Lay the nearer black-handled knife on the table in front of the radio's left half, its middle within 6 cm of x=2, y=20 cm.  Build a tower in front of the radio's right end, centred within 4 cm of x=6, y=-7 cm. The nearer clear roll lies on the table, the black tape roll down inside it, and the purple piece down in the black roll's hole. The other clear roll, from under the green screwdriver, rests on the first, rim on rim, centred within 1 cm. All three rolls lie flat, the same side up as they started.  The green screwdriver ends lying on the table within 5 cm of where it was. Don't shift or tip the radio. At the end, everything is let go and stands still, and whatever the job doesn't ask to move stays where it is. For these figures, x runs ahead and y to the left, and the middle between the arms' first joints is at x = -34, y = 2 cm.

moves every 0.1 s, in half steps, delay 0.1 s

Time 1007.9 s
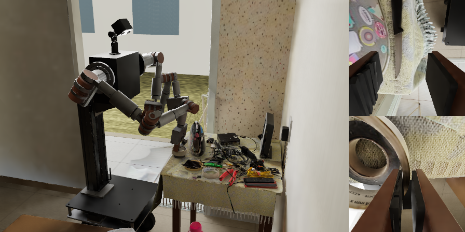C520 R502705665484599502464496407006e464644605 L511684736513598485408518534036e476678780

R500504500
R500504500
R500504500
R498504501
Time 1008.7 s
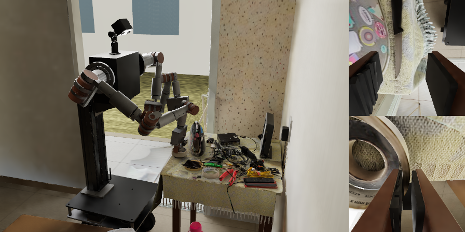C520 R502707665484599502464496407006e464644605 L511684736513598485408518534036e476678780

R500506500
R500506500
R500504500
R498504501
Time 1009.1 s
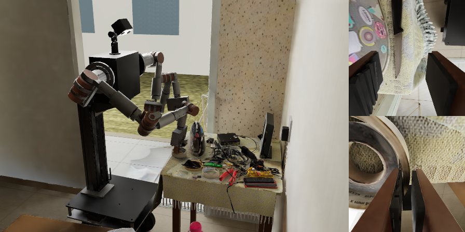C520 R502708665484599502464496407006e463645605 L511684736513598485408518534036e476678780

R498504501
R500504500
R500506500
R500506500
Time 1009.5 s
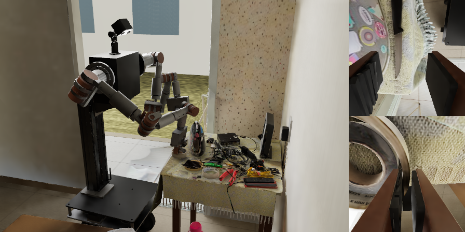C520 R502709665484599502464496407006e463645605 L511684736513598485408518534036e476678780

R500504500
R500504500
hold
hold
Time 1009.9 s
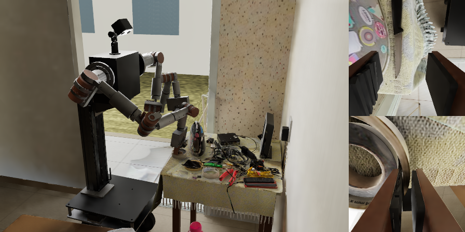C520 R502709665484599502464496407006e463645606 L511684736513598485408518534036e476678780

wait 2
R500500500500500500524
R498500501500500500524
R498500501500500500510
hold
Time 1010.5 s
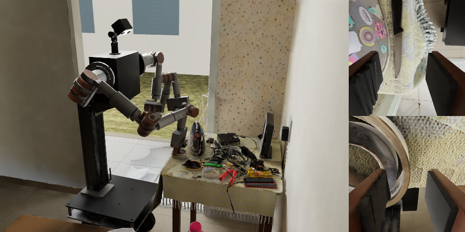C520 R502710665484599502464496407030e463645605 L511684736513598485408518534036e476678780

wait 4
R501482497499500496500
R501464497498500490500
R498436488499500479500
R496412478496500474500
